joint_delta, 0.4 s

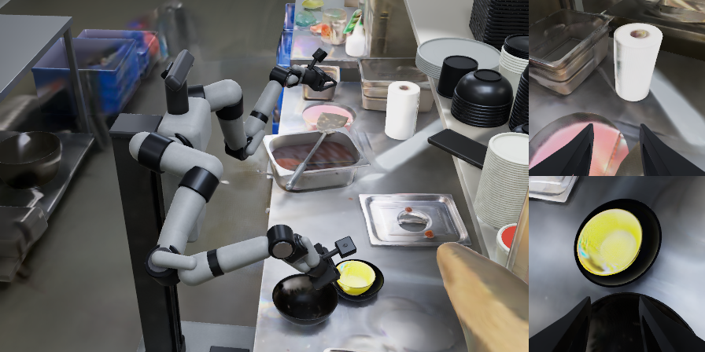R joints 12 59 30 -131 65 70 -29, 475 -266 147, 45 56 -70, 47 -81 -35, 39. L joints -4 15 64 -119 -9 59 -44, 447 635 259, 82 46 -34, 48 -87 0, 37. Torso joints 649. Base. Camera 430 -1488 1276, -9 82 -56, 99 11 0

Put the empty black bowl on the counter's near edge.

R596549628531521498432501 L500500500500500500500501 B500500500
